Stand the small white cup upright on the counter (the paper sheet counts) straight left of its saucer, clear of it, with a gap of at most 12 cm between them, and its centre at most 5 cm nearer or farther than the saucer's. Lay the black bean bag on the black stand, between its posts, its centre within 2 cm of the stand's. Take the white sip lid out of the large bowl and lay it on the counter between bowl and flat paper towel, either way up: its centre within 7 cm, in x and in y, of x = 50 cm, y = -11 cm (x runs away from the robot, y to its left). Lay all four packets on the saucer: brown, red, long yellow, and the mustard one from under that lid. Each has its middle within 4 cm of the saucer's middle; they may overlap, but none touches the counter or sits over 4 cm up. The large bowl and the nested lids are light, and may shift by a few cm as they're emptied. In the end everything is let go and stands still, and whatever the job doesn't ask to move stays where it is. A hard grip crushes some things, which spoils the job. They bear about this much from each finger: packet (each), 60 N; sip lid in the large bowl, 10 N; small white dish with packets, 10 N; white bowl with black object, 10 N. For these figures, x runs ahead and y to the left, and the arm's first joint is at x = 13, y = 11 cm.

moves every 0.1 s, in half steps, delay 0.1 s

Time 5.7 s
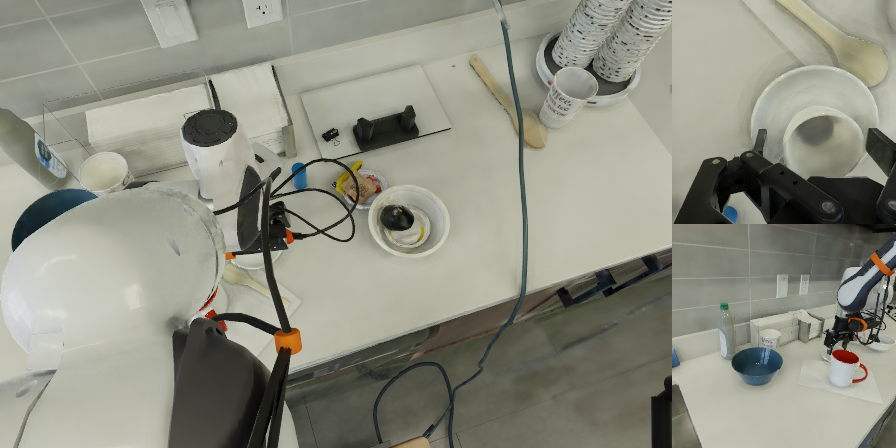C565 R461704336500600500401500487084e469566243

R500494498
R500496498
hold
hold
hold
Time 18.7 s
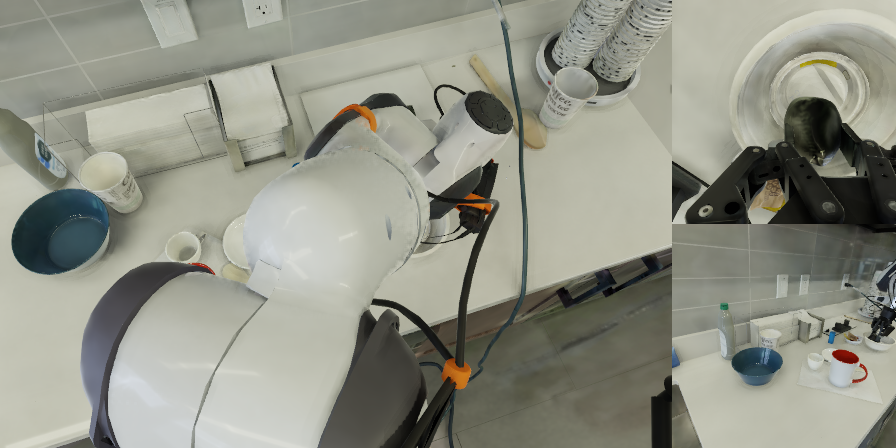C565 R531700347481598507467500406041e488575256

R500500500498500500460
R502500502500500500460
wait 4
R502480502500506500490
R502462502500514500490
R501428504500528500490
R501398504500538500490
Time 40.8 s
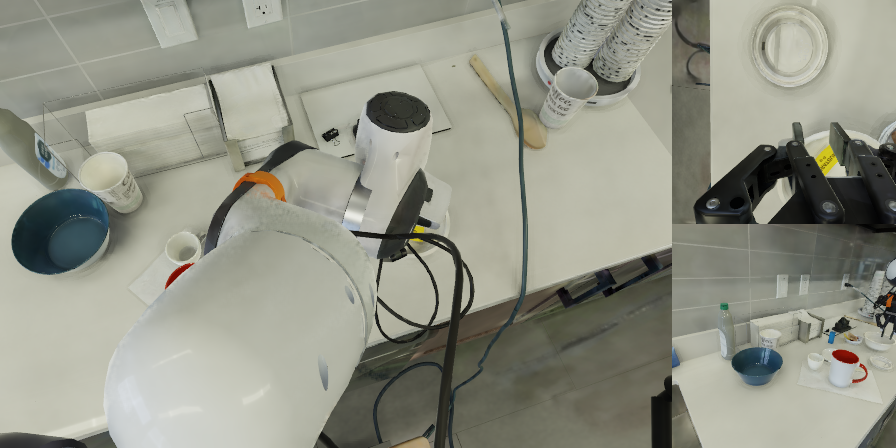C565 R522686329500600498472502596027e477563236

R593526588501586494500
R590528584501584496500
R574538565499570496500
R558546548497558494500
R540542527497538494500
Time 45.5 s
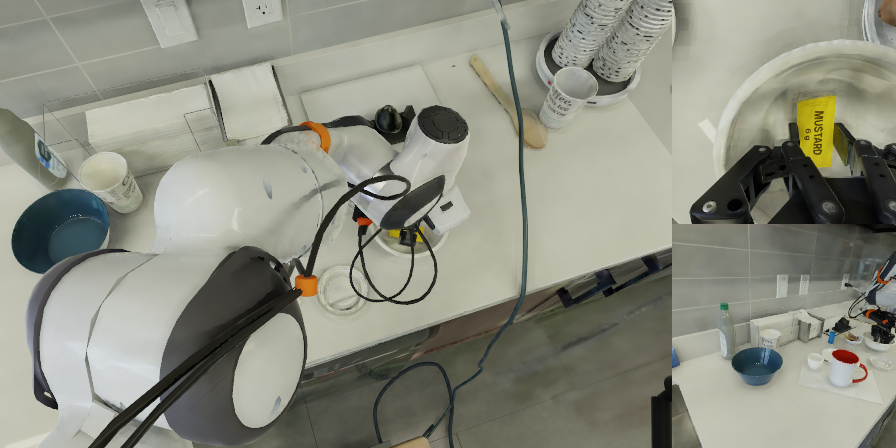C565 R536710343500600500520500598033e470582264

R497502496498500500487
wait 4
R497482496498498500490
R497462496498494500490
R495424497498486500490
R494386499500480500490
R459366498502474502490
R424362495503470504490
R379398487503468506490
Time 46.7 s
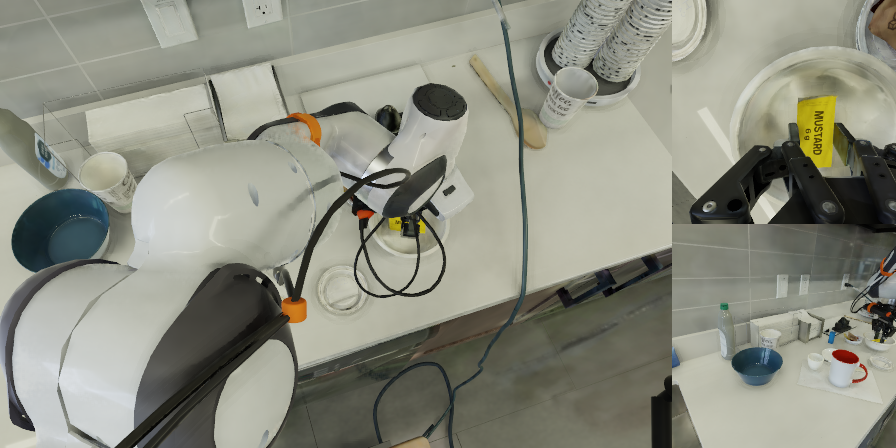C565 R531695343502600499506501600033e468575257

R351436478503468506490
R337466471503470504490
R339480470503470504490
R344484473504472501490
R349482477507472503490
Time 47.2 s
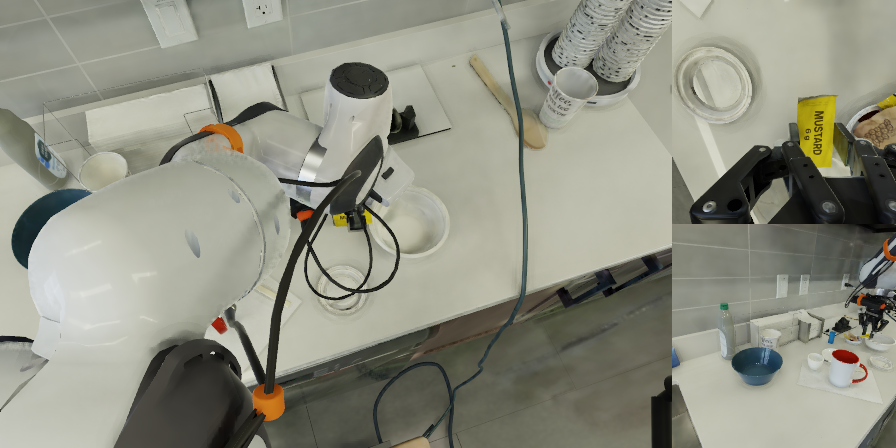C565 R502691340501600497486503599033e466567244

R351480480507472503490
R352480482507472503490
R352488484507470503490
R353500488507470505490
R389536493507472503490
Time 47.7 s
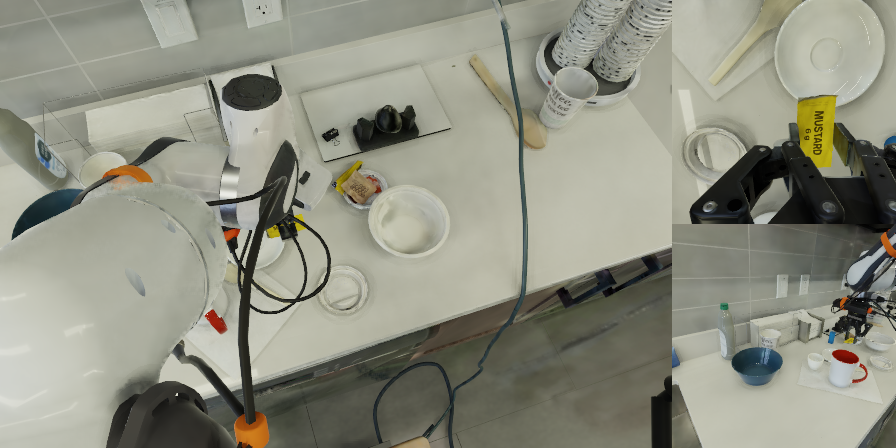C565 R472692335501600497466503594033e464564237

R426568498507476503490
R468580504504480501490
R498582513504482499490
R514562520504486497490
R517542523506490499490
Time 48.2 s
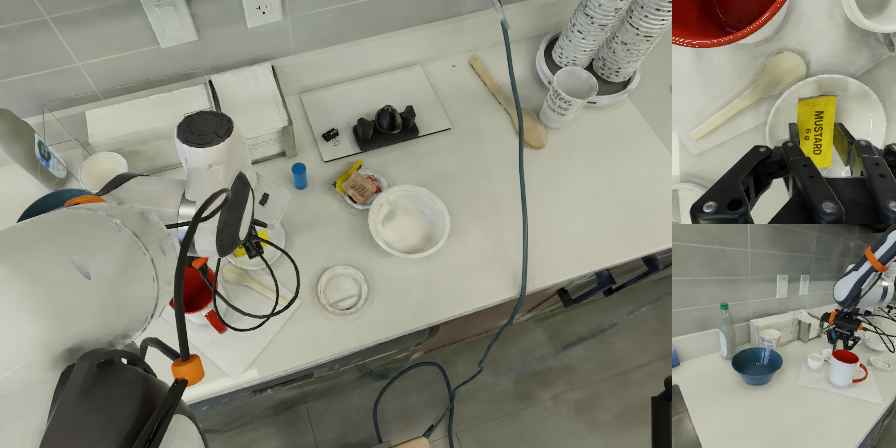C565 R462706332500600497454503589033e458567240

R511518524506492501490
R507500525506496501490
R505492524504498501490
R505490524
R505490524
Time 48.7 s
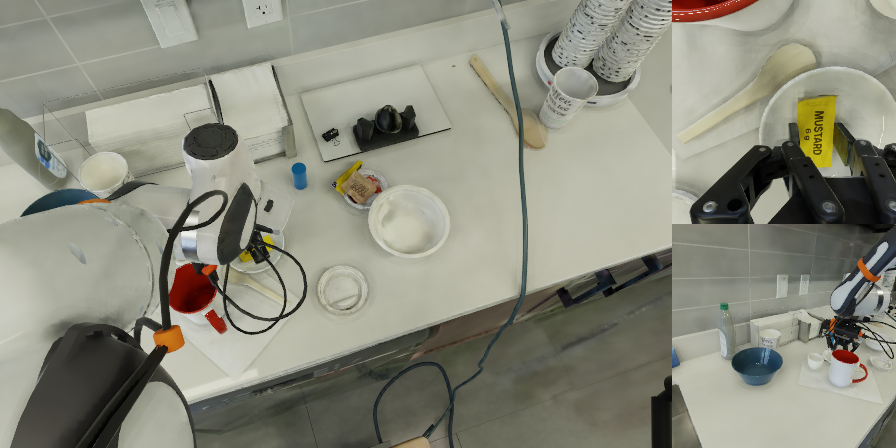C565 R462709332501600498452503588033e455569243

R505490524
R502492522
R501494516
R500498510
R499502504
hold
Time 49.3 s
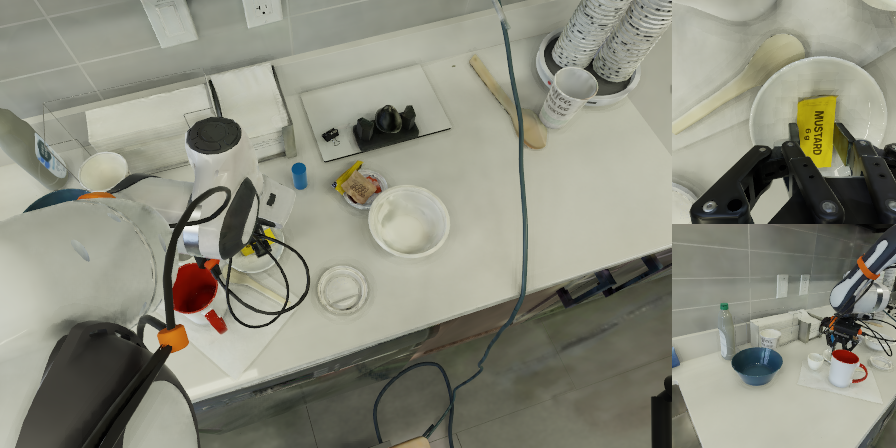C565 R463707335500600499452501588033e456569243

hold
hold
hold
hold
hold
R500498500502500502521
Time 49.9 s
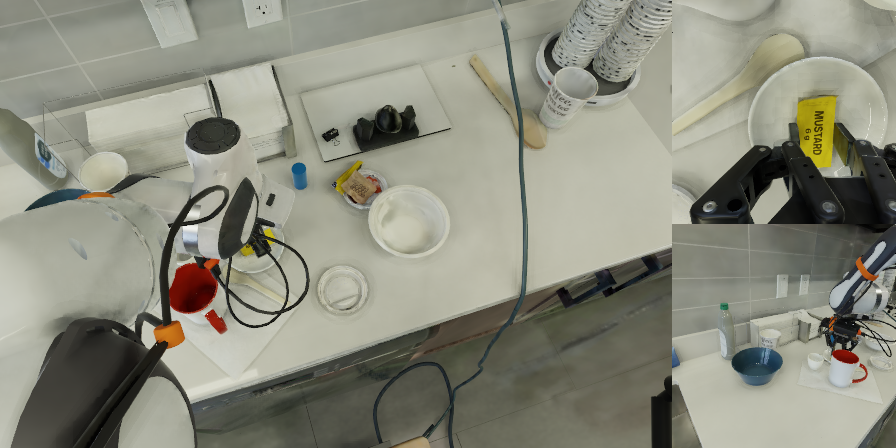C565 R463708335501600499452501588033e455569243

R500498500502500502521
R502498498500500500521
R501498496500500500512
R501500496
R501500496
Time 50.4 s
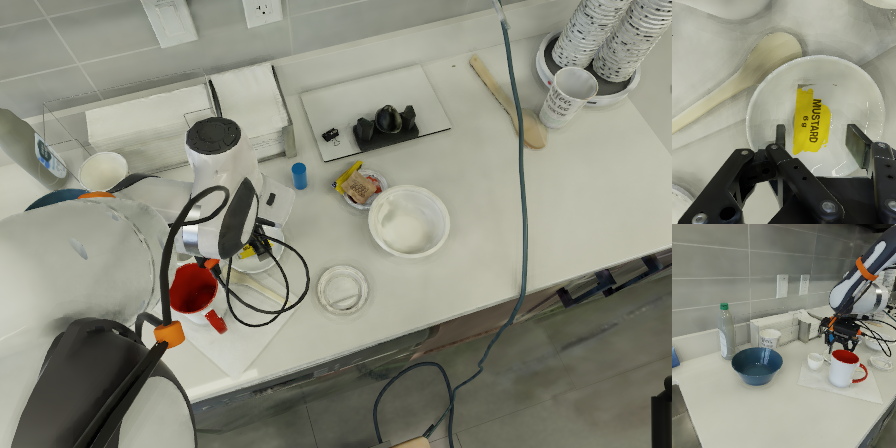C565 R463708336500600500452500588053e455569243

R501500496
R501500496
R501500496
R501498496
R499498496
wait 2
R500468498503494504500
R498438498503490506500
R513400506506484509500
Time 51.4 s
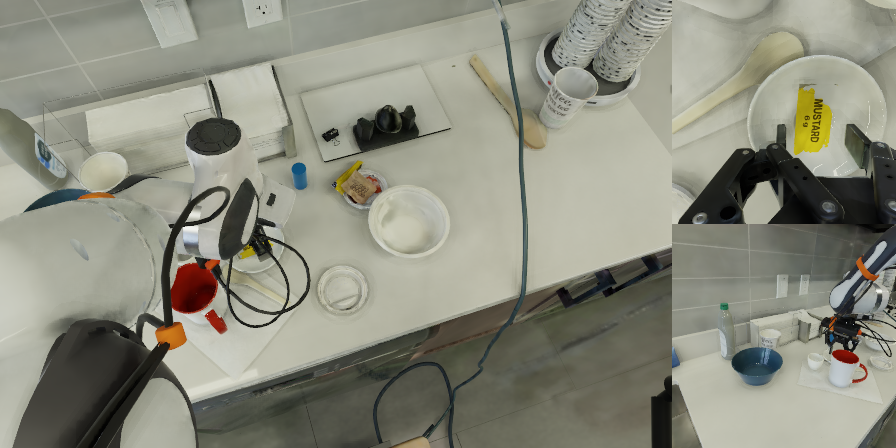C565 R463704337500600502449499586053e459567241

R524372508507482513500
R561394521505478517500
R592424533506476519500
R620460550505476517500
R631484564505476515500
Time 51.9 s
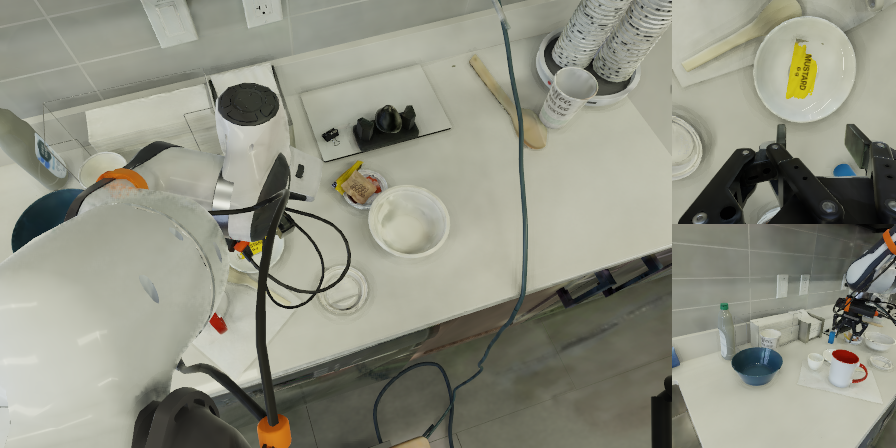C565 R476689342491599508440488579053e468563237

R631498576505476513500
R629506585504474511500
R626514592504474509500
R625518596504474509500
R611522590502476510500
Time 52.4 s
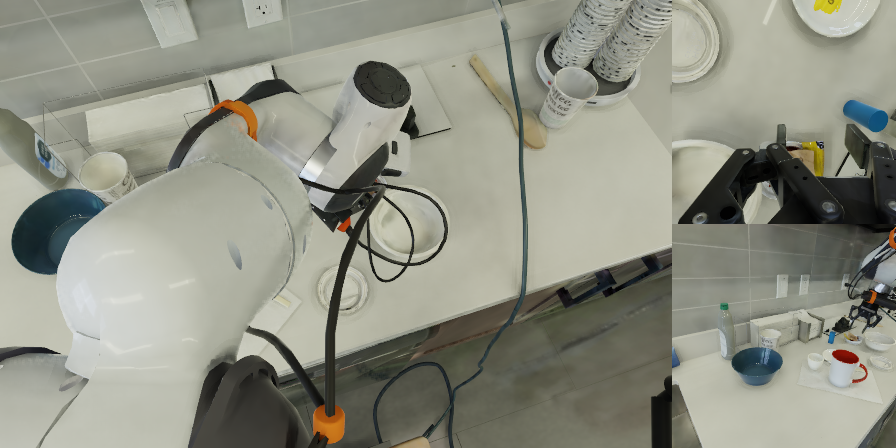C565 R506686354480597513430476568053e473569248

R598526585502478510500
R564534569500482508500
R537542554499484506500
R510536539499488504500
R496526529496492503500
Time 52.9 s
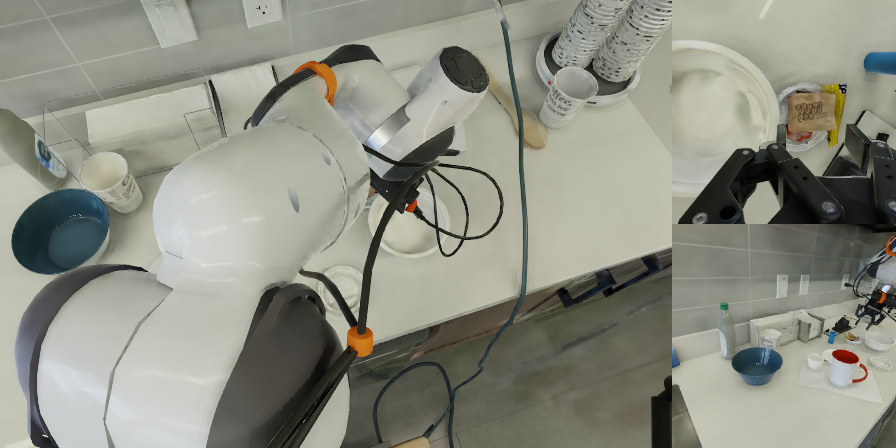C565 R518690361476596513426473561053e477576258

R488516523496496503500
R490508520
R491508516
R491508514
R494510513
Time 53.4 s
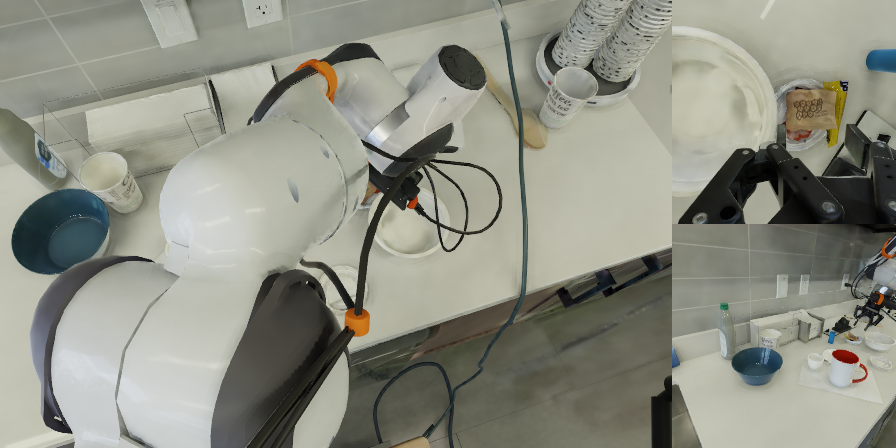C565 R517691363475596512425473560053e477578261

R498510511
R501506506
hold
hold
R498496498
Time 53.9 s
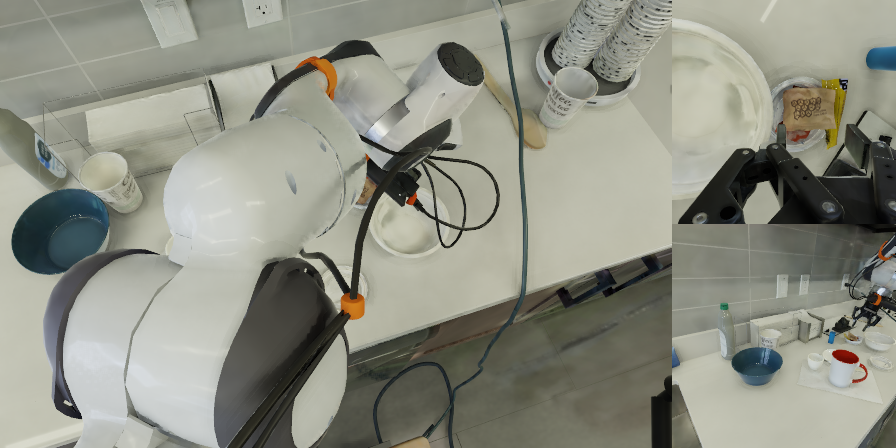C565 R517692364475596511425473560053e477580263

R498496498
R497496496
R497496496
R497496496
R497496496
R497496496
R497496496
R492506502495498507514
R485518505488496513514
R484526511485494517510
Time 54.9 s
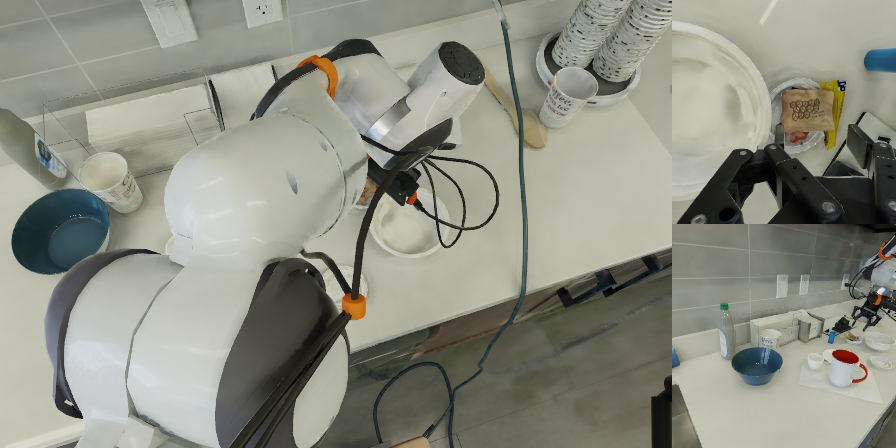C565 R514692363470595508425471560066e478582265

R490536520481494518500
R501544518482496514500
R511548514485496509500
R521540504489498504500
R528528497494498501500
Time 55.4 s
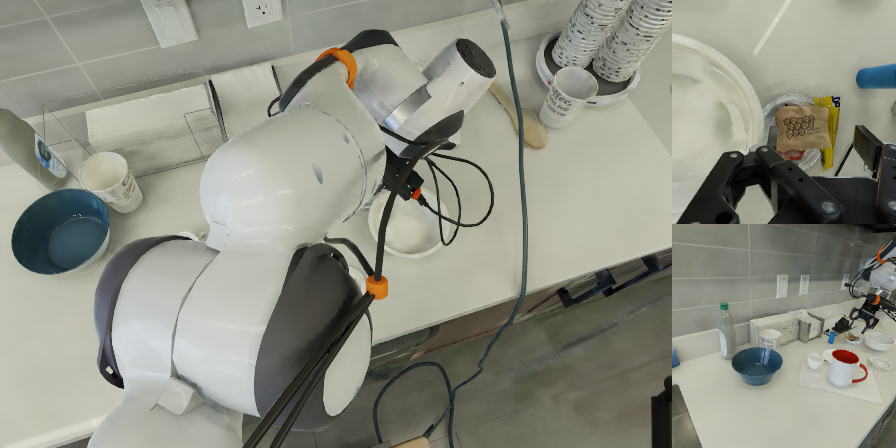C565 R514696363461592500427469561067e482586268

R527518495
R523512493
R516510497
R510510498
R506510501
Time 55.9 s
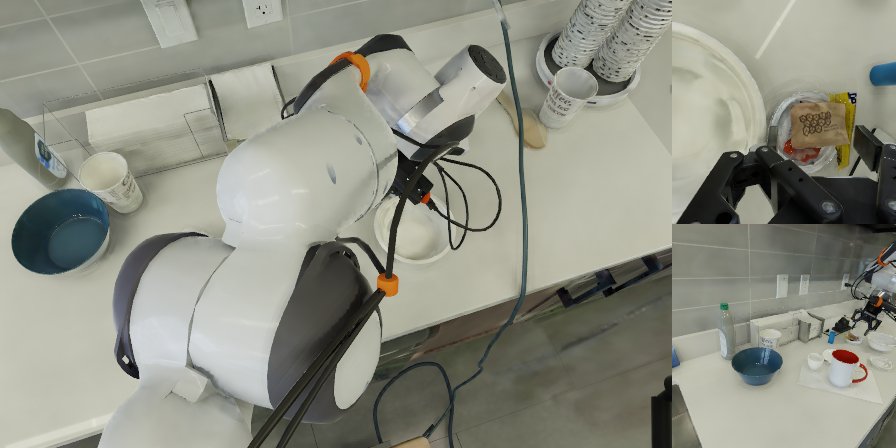C565 R517697362461592499427469561067e483588270

R504510501
R504510501
R504510501
R506510501
R506510501
R504506501
R505504503
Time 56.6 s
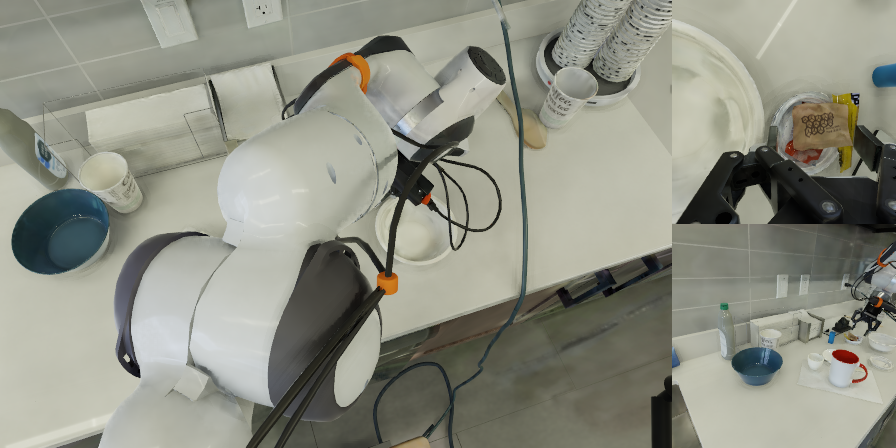C565 R517698362461592498426470560067e483588270

R504500501
hold
hold
hold
hold
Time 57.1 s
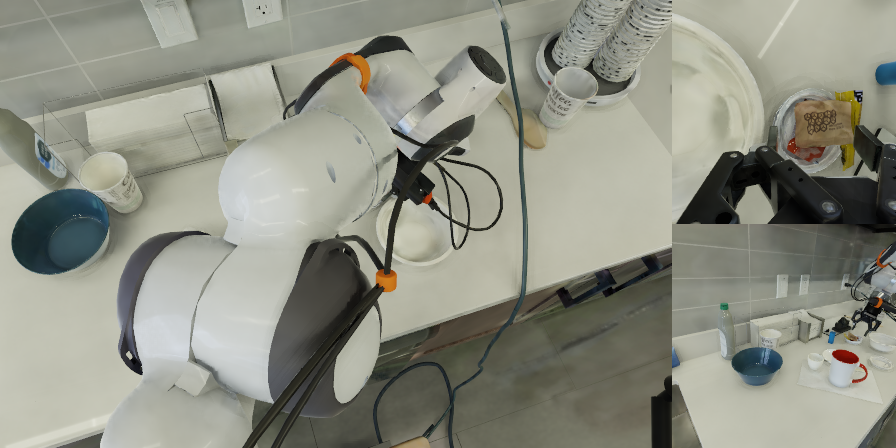C565 R517698362461592498426470560067e483589271

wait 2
R487504509
R477508517
R469522518
R467534519
R474538513
R484538513
R492530512
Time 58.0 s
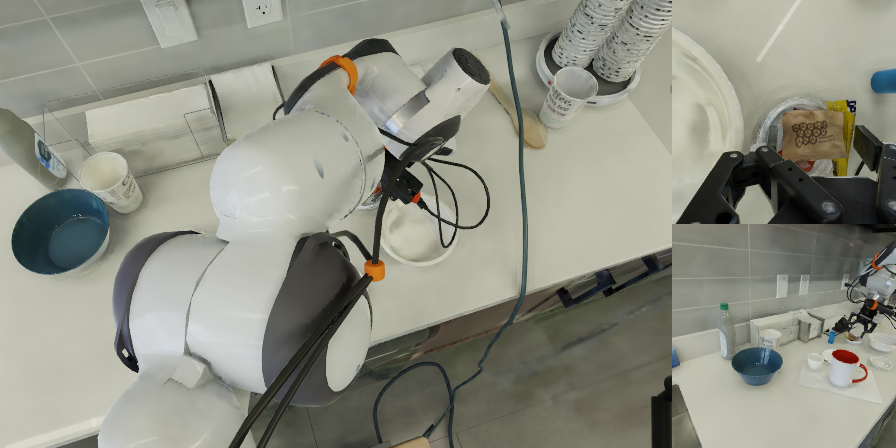C565 R512703363460592496425470559067e482591272

R496522511
R498514513
R498508513
R498506513
R500506510
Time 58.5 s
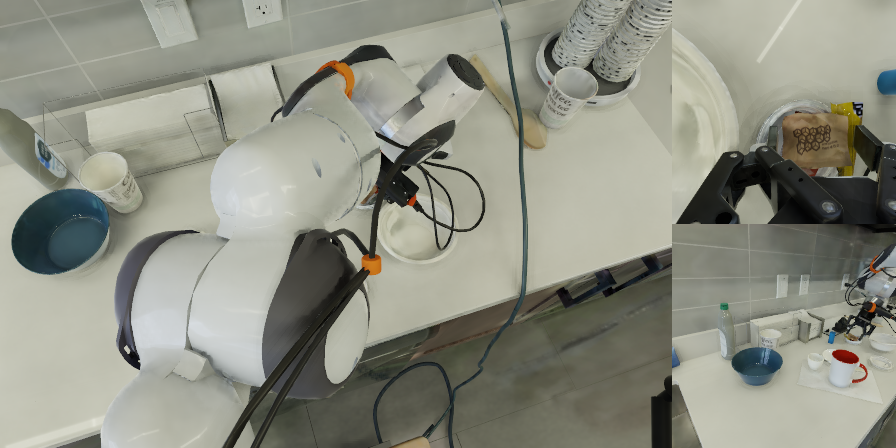C565 R512705363461592496425470559067e481592273

R500506510
R500506508
R499504504
hold
hold
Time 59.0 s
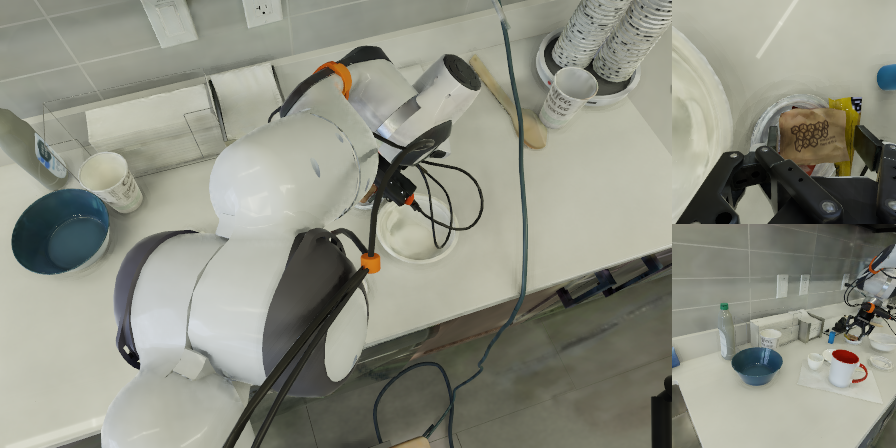C565 R512706365462592498425470560067e481592273

hold
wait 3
R498498498
hold
hold
R500498498500500500480
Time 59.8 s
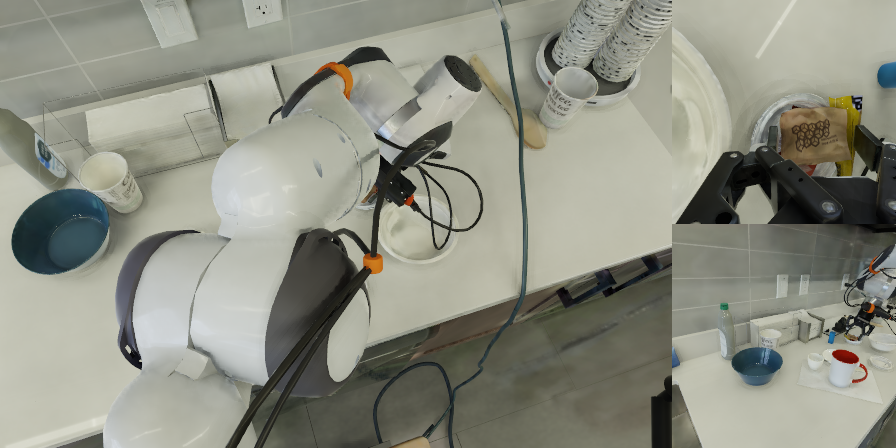C565 R512706365461592498426470560067e481592273

R500498498500500500480
R500498498500500500484
R499498496500500500488
R499498496500500500489
R499498496500500500489
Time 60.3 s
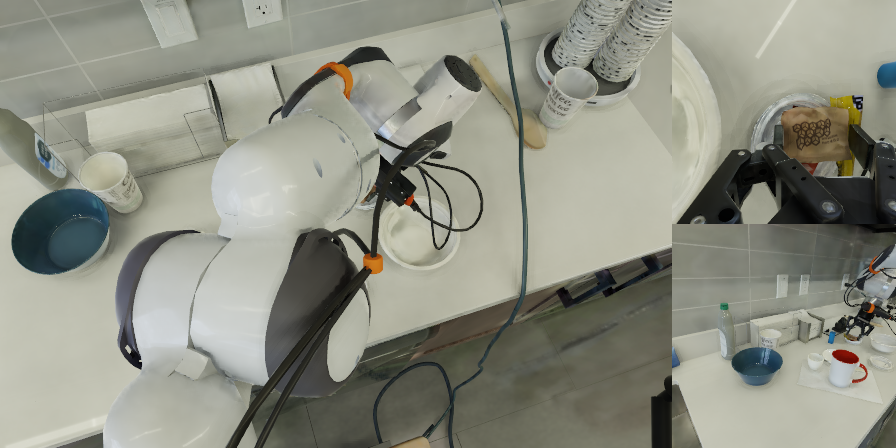C565 R512706365461592498426470560058e481592273

hold
hold
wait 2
R500476500498500498490
R500454500495500497490
R488418492493498495490
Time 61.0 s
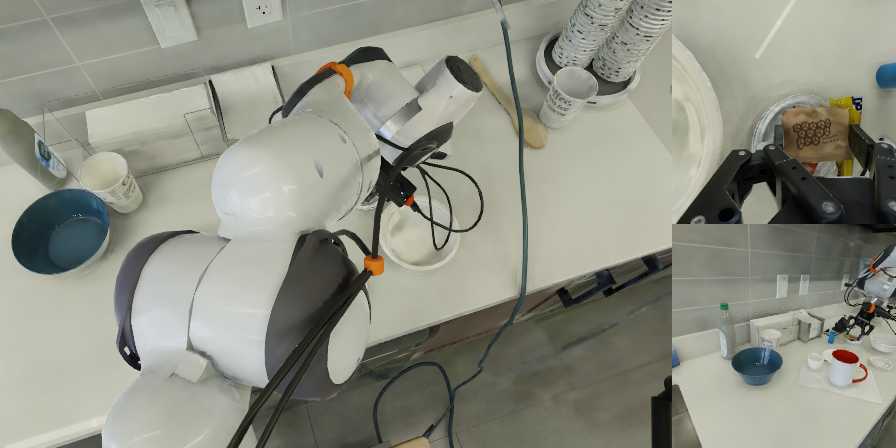C565 R512703365462592499427470561058e480589271

R476390482488498492490
R436404453484496491490
R398430428484498489490
R369466403482498489490
R358490391481498487490
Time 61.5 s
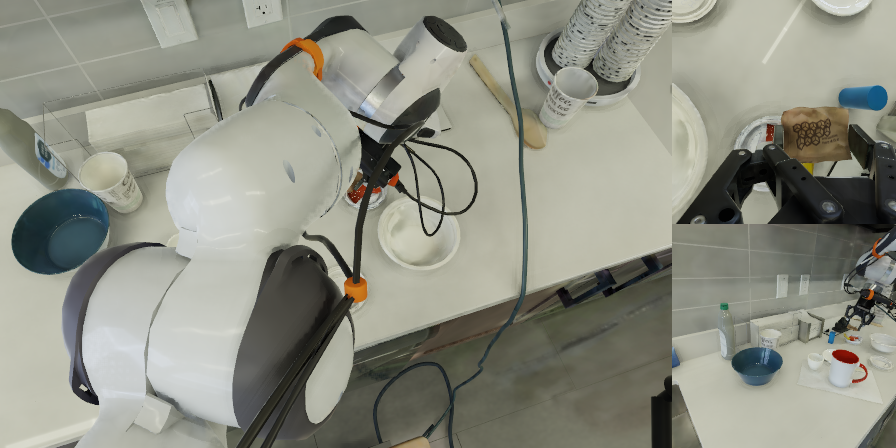C565 R496689358466594491424479562058e475580262

R360500387483498487490
R366500388485498487490
R370498389485500487490
R373496390487500486490
R396530408487500488490
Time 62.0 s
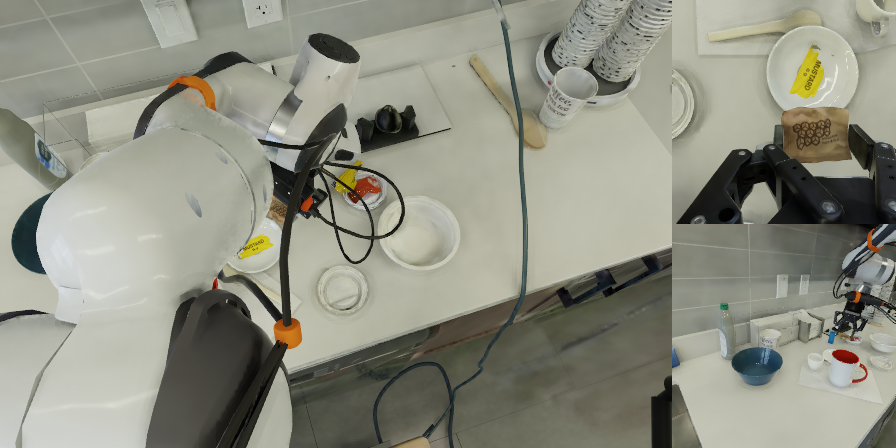C565 R470690341473595481422490562058e467571251

R418564426489500488490
R461586455490502490490
R494594479492502489490
R512576498494502491490
R514558511495502493490
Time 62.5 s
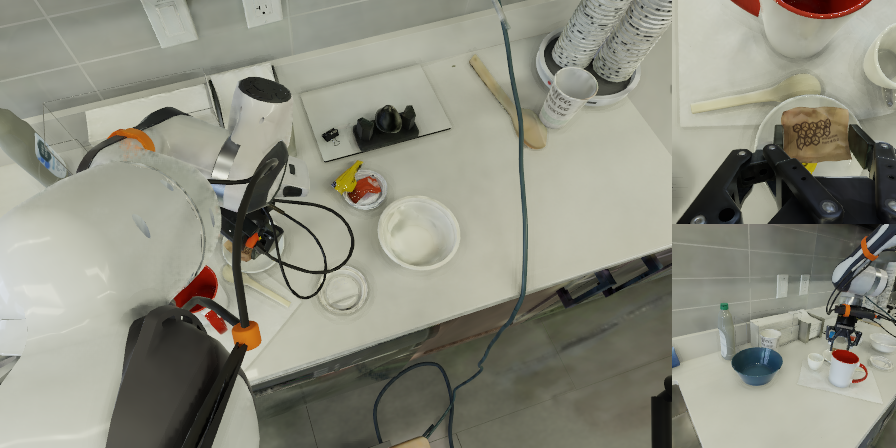C565 R458703329479595475422499562058e463569247

R511536516
R508518519
R507508523
R507504525
R507504525
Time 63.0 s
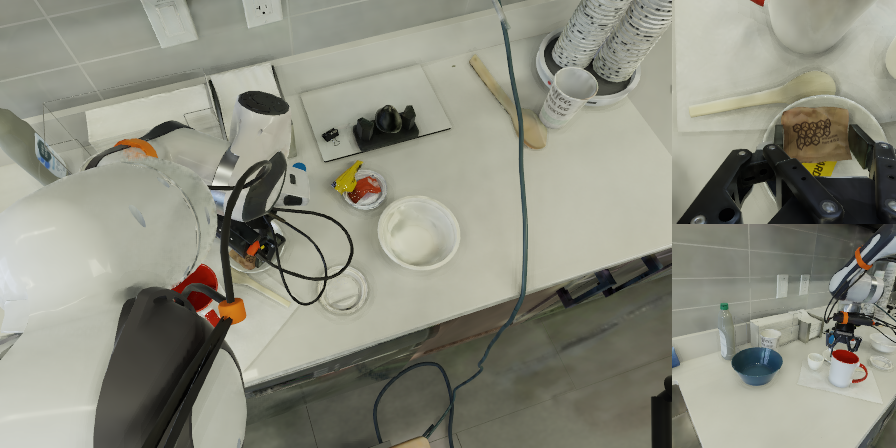C565 R459706328480594474422500562057e461571250

R507504523
R506506519
R504506511
R501506506
hold
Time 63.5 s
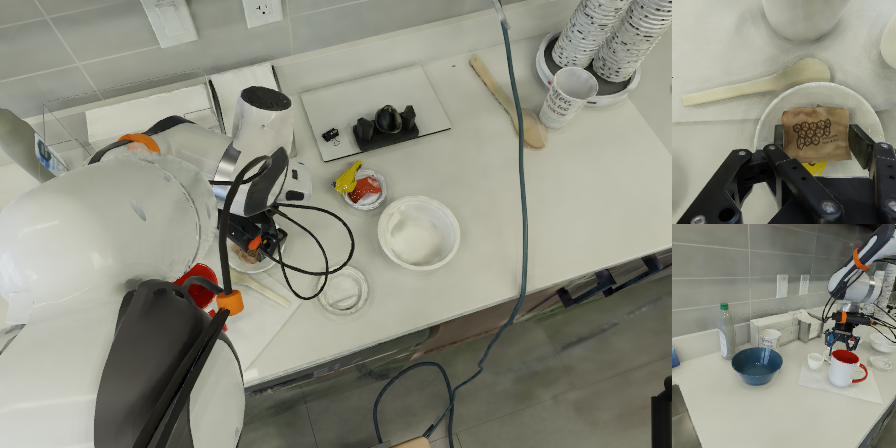C565 R460707332480595475422501563057e460573251

hold
R499496496
R499494496
R501494496
R499496496
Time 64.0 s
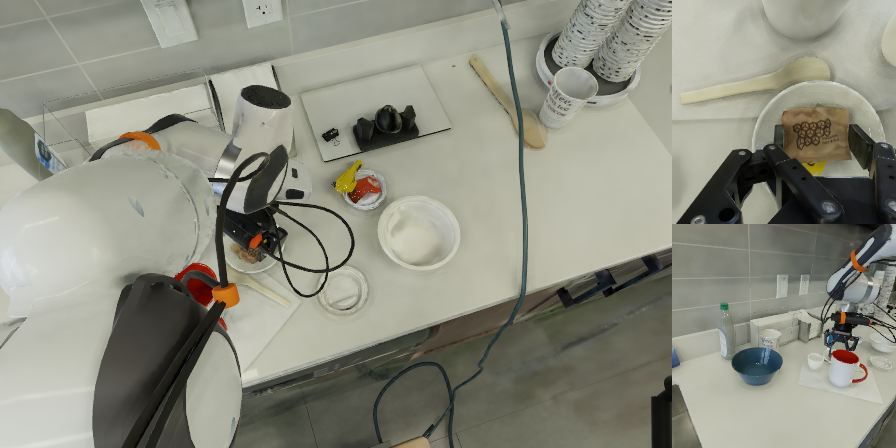C565 R460707332480594474422501562057e460573252

R499496496
R499496496
R499496496
R499496496
R499496496502500502514
R499496496500500502510
R499498496500500500510
R501500496
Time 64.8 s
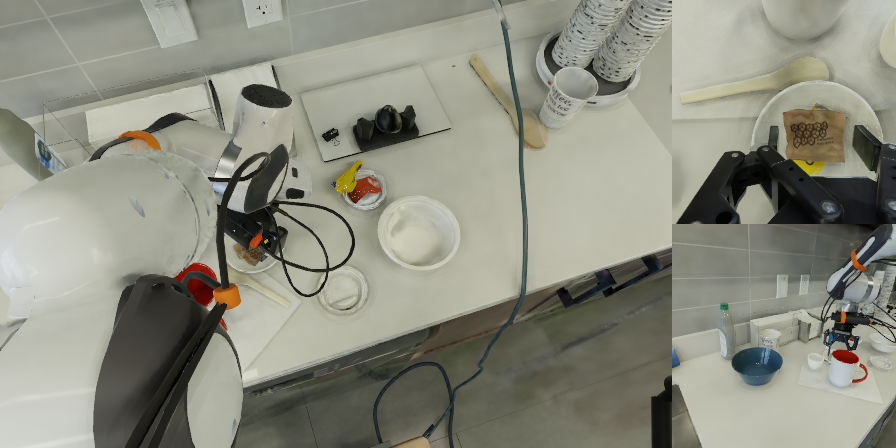C565 R459706332480594474422500562067e460573252

R501500496
R501502496
hold
hold
hold
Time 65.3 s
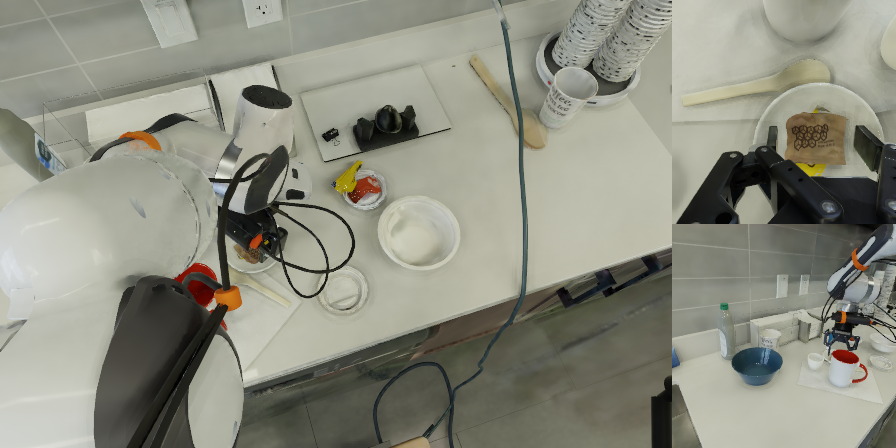C565 R459706331480594474422500562067e461572251

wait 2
R502468502506500497500
R502434502509500494500
R524400518513500491500
R543378530516502489500
R580406554518504488500
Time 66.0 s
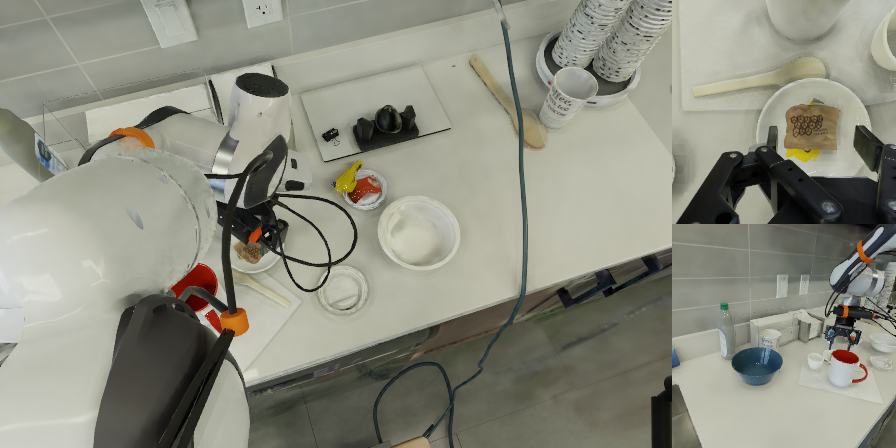C565 R462696334483596479421499561067e463570248

R608442573518504488500
R627478589516504487500
R639502607517500484500
R645514618517498480500
R645520627517496480500
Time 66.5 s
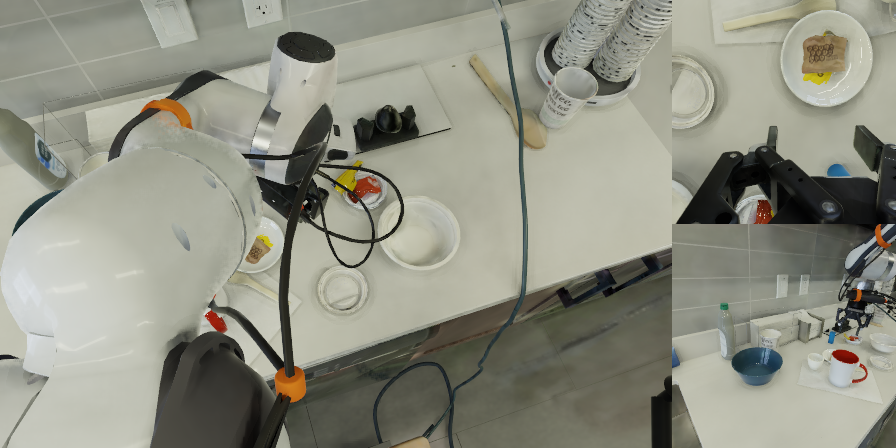C565 R485686347487599492423495563067e469568247

R630524623517496480500
R617526618515496483500
R579536593512496487500
R551544572508496490500
R523540553505496493500
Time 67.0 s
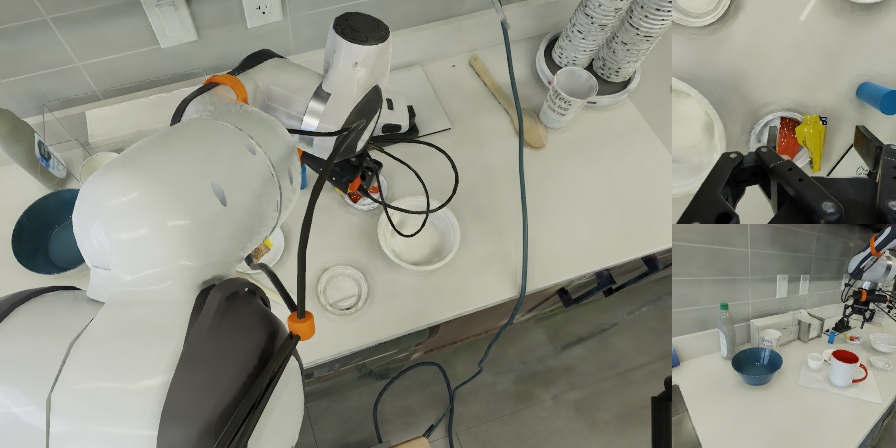C565 R505688361495600500422496563067e469575256

R508532539503496495500
R501520535
R502514530
R501510528
R501512526
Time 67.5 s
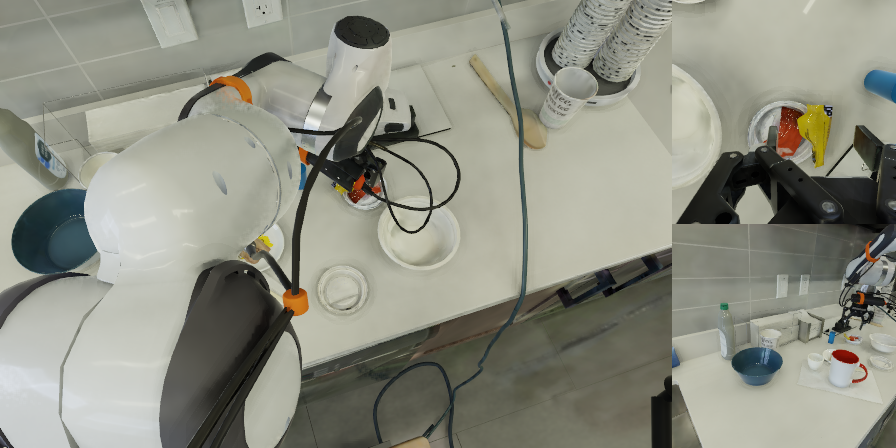C565 R506691364497600501421497562067e469578260

R502512522
R503512516
R502508510
R501502504
hold
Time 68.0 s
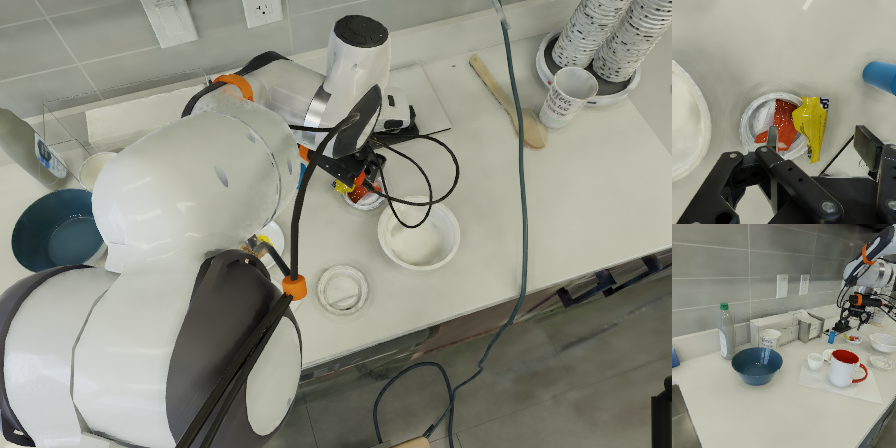C565 R506693366498600502421497561067e469579262

R500496498
R499496496
R499496496
R497496494
R497496494
R497496494
R497496494
R497496494
R497514496
R495530495
R495554497
R498572498500502500500
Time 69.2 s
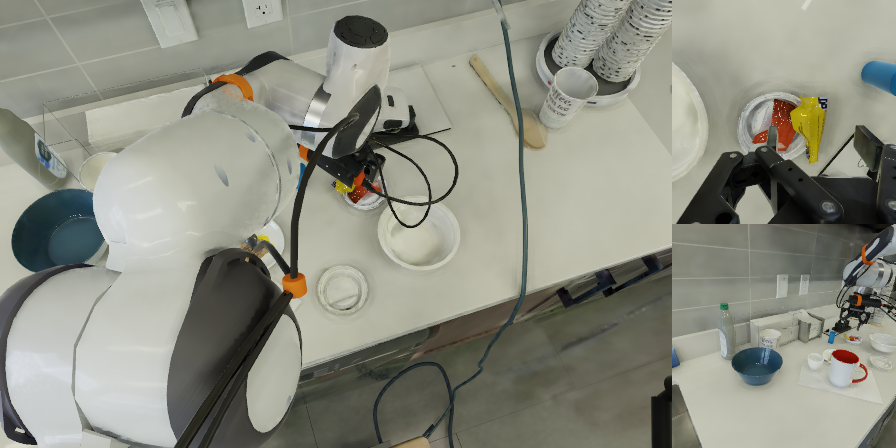C565 R505695366496600502421496561067e469581263

R502576502
R507574503
R507558503
R507544503
R507528503
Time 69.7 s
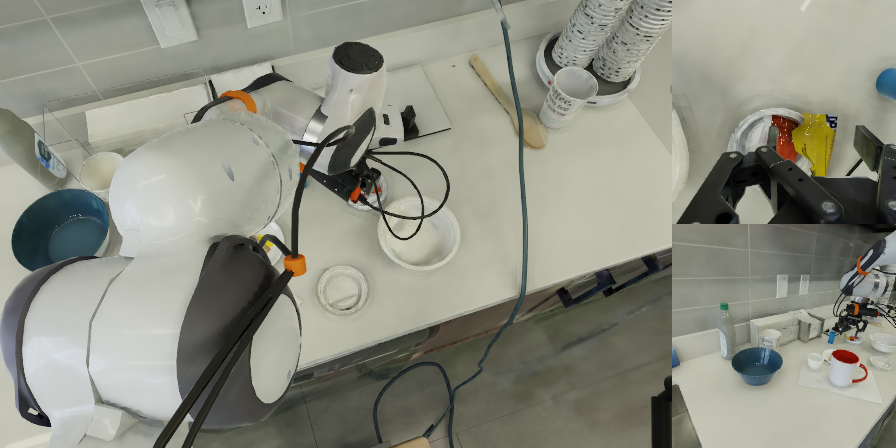C565 R505705366496600502422496562067e468583266

R505518505
R505514505
R505512505
R505512503
R505512503
R505512503
R505510503
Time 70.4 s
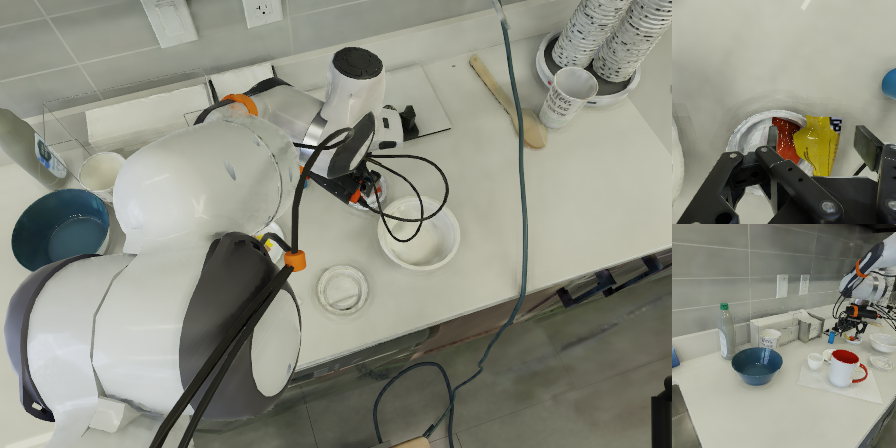C565 R505706366497600502422496562067e468584266

R503506504
hold
hold
R499496504
R500498502
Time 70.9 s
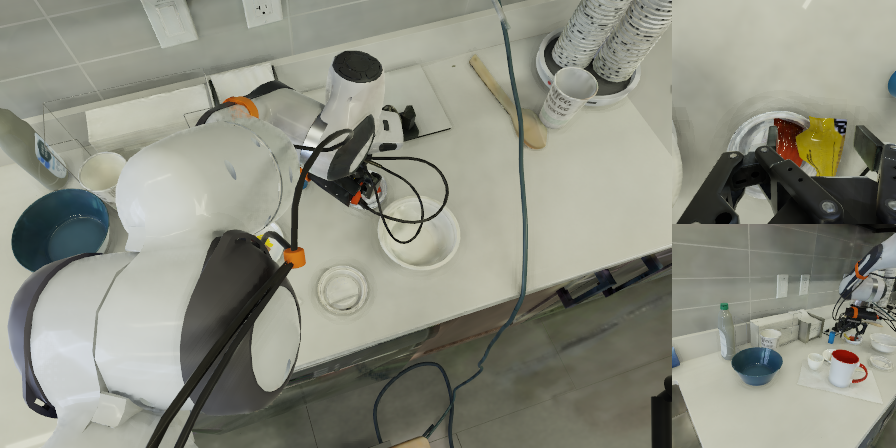C565 R506707366497600502421497562067e468585267

R500498502
hold
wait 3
R500502498500500500460
R500500498500500500460
R500500498500500500462
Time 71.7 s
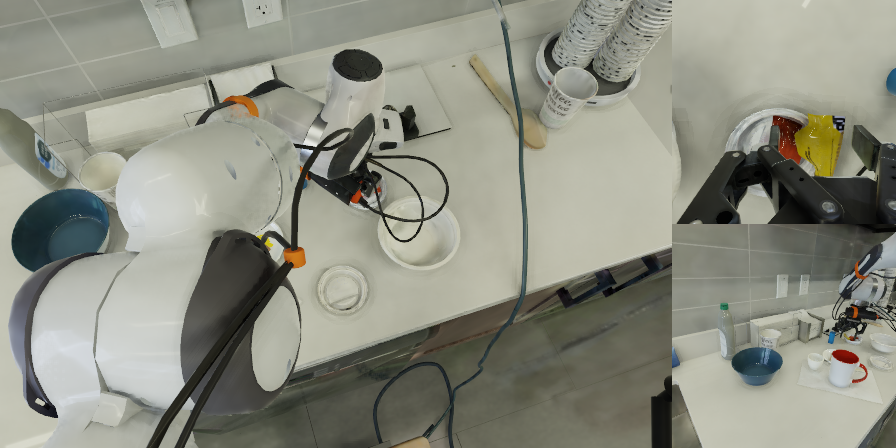C565 R506707366497600502421497562055e468585267

R500500498500500500471
R500500498500500500480
R500500498500500500488
R500500498500500500488
R500500498500500500489
